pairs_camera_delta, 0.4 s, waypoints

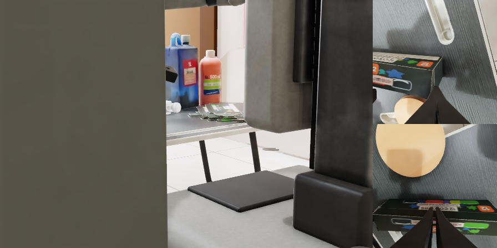R -157 -43 1235, -14 98 10, -27 -13 95, 3. L -123 -18 1160, 6 86 50, 26 47 -84, 0. Camera 247, 0 -98 -18

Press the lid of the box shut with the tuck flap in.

R: position x=+4 y=+5 z=+2 rotation rx=-0.6 ry=-0.3 rz=+0.5 grip=+1 | L: position x=+0 y=+0 z=-1 rotation rx=+0.0 ry=-0.6 rz=+0.2
